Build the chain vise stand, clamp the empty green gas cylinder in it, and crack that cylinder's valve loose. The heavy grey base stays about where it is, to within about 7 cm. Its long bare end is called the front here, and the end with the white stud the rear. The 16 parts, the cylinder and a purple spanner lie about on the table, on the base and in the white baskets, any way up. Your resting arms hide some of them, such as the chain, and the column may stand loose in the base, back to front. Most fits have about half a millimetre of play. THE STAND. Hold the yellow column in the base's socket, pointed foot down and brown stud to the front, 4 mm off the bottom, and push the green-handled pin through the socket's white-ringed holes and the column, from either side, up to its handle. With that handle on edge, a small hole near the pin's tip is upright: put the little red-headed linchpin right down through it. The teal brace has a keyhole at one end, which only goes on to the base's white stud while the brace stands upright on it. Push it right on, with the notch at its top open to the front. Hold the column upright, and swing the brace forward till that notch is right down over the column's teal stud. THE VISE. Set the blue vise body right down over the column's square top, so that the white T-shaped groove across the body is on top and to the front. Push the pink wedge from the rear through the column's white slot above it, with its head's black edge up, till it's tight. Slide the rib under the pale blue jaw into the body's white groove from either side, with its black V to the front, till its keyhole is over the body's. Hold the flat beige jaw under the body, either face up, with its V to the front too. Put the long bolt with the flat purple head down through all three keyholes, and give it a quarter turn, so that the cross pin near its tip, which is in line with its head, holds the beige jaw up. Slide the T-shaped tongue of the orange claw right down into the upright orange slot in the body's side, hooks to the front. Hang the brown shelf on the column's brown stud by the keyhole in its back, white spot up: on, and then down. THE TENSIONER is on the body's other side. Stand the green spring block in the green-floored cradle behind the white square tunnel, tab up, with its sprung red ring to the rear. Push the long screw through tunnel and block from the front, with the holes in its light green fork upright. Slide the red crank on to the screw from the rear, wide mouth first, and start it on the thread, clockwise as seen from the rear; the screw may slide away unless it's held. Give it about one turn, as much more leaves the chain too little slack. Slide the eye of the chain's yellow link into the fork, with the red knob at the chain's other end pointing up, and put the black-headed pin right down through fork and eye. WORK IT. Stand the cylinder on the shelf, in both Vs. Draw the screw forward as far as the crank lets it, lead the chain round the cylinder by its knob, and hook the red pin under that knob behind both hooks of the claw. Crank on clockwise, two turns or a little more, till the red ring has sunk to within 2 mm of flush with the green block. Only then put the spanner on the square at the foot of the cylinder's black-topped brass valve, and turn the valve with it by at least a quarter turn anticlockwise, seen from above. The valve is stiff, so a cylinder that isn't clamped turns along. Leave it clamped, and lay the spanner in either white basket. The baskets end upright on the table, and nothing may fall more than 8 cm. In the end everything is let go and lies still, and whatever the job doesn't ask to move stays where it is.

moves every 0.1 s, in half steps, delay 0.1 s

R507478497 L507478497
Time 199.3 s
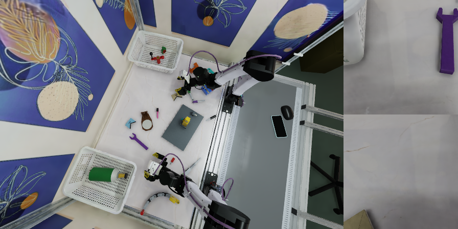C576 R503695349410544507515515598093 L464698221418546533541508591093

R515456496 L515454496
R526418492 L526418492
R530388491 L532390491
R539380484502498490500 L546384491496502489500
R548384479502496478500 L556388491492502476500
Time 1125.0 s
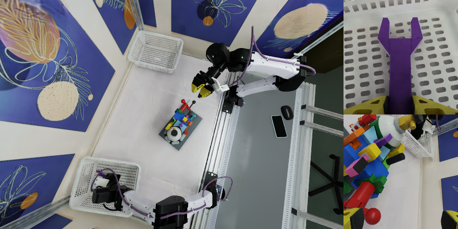C576 R526642307440536428441420508059 L401703198433572517526500597018

L494522501
L494532501
L496538501
L496538501500500498490
L496530501
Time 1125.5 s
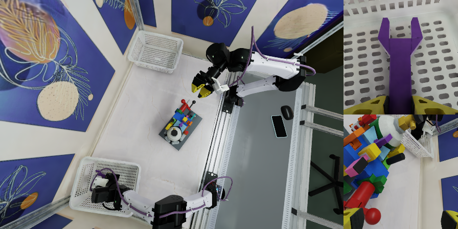C576 R526642307440536428441420508059 L400705198433572517526500597018

L494526501
L496528501
L498528502
L500526502
L502522502
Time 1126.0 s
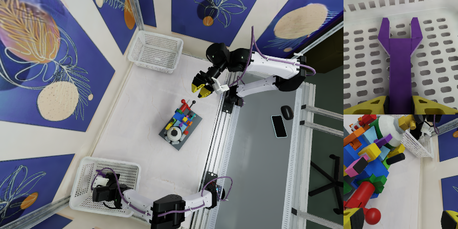C576 R526642307440536428441420508059 L399707199433572518526501597018

L502520502
L502520502
L504520503
L504516503
L504508501
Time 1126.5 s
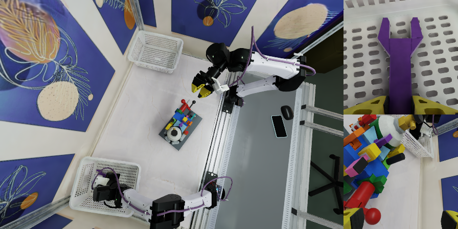C576 R526642307440536428441420508059 L398708199433572518526501597018

L504504503
L504504503
L504506501
L504504501
L504504501
L504504501
L504504501
L504504501
L504504501
L504504499
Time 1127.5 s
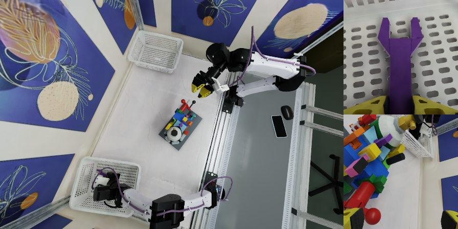C576 R526642307440536428441420508059 L398709199432571518526501597018

L504504499
L504504499
L504504501
L504502501
L504504501
L504502499
L504504499
L504502501
L504504501500500498522
L504504501500500498522
L504502499500498498518
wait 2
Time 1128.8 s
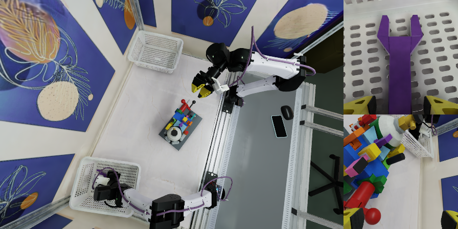C576 R526642307440536428441420508059 L398709199432572518526501597038

hold
L504478499500498500514
L507460497500498500514
L512432500500496498508
L518402501500494498500
L521364507498490498500
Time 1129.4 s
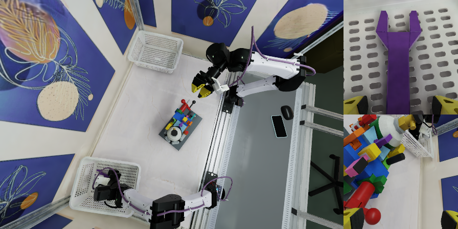C576 R526642307440536428441420508059 L402709198436575517525499597052

L516328513497488504500
L502342514498490510500
L511344532496488510500
L525360547495484505500
L535380558494484501500
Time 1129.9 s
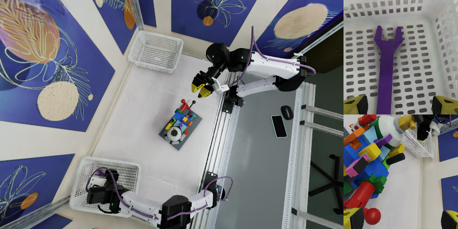C576 R526642307440536428441420508059 L405692203438577515521498598052

L536388567495484503500
L531396556495484505500
L518410525496484510500
L514430514496484510500
L512442512498486510500
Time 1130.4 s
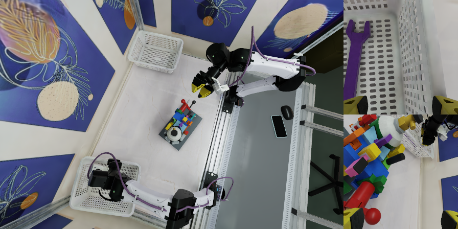C576 R526642307440536428441420508059 L413684216443581511517499598052

L512446516498488512500
L511448518498490512500
L508448513498492514500
L503452509498492514500
L500454502498492514500
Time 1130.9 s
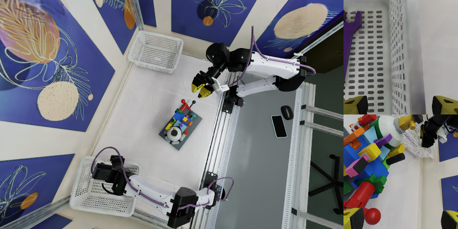C576 R526642307440536428441420508059 L416685221444583509514499599052

L498452502497492516500
L497450506497492516500
L494448509499494518500
L489442506499494518500
L486440502501494520500
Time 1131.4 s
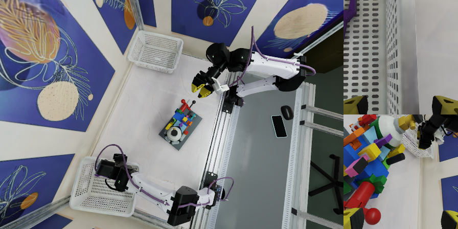C576 R526642307440536428441420508059 L419688222446584507512500599052

L482436497501494520500
L482436497501494520500
L480434497501496520500
L480434497501496520500
L482440499501496520500
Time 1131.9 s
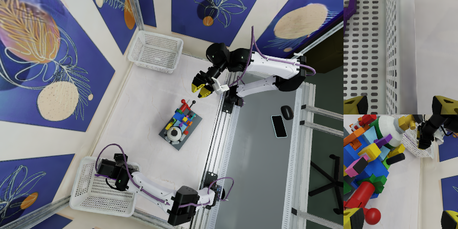C576 R526642307440536428441420508059 L419687222446584506511500599052

L484454501501498516500
L488476502500498510500
L493498503
L498508502
L500510502
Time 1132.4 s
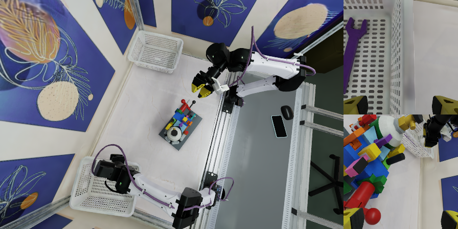C576 R526642307440536428441420508059 L417679222438579505509501600052

L500510502
L498510502
L500510502
L500510502
L500510502
L500508500
L498508500
L498508500
L498508500
L498508500
L500508500
L500506500
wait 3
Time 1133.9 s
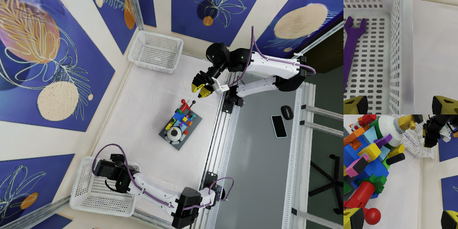C576 R526642307440536428441420508059 L417680222439579505509501600052

L497512504
L496522510
L496530512
L498532514
L500532512
L501532506
L504538501
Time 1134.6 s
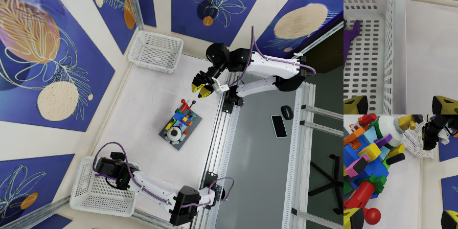C576 R526642307440536428441420508059 L415682225438578506510500600052

L504540499
L507540497
L507538497
L507532497499500496460
L507526497499500496460
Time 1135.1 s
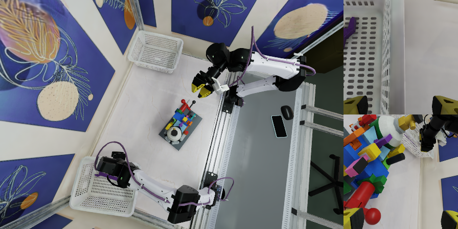C576 R526642307440536428441420508059 L415686225438578506510500600042

L509522497499500496475
L509520497499500496494
L509520497499500496494
L509520497499500496494
L509520497
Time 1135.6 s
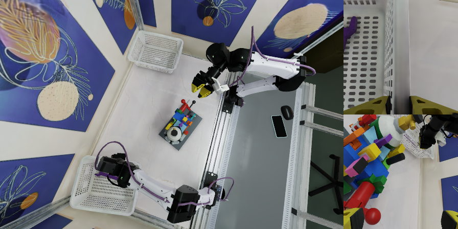C576 R526642307440536428441420508059 L415686225438578506510500600015

L509518497
L511518498
L511520498499502494490
L511518498499502494490
L512518498499502494490
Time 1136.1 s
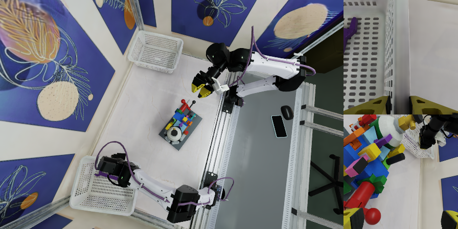C576 R526642307440536428441420508059 L414687225437577505509501600015

L512520500499502494490
L512518498499502494490
L512518498499502494490
L512518500499502492490
L510514502499502494505
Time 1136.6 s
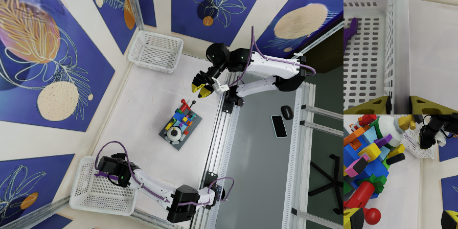C576 R526642307440536428441420508059 L414687225436577505509501600015

L508510503501502496500
L503504505
L501500506502504498500
L501500506
L498500510502506498500
L495500515502510498500
L493498521502514498500
L488498524500518498500
L490498527500520498500
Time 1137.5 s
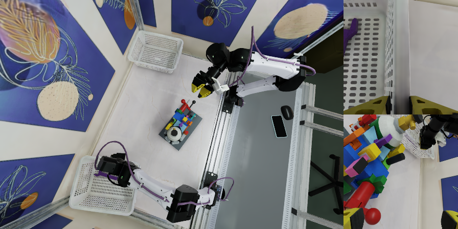C576 R526642307440536428441420508059 L413686225436577505510501600015

L493500529503522496500
L497500530503524496500
L497500532503526496500
L499500530503524494500
L499498530503524494500
